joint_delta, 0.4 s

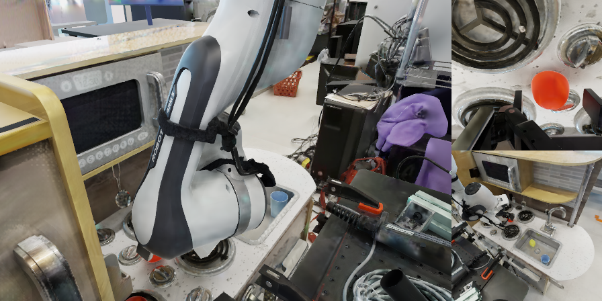R joints 7 59 9 -113 30 199 -28, 620 109 44, 41 6 -91, -14 99 0, 66. Camera 223 405 524, 53 -70 -48, -80 -61 0

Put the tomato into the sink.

R495563503566483510497496
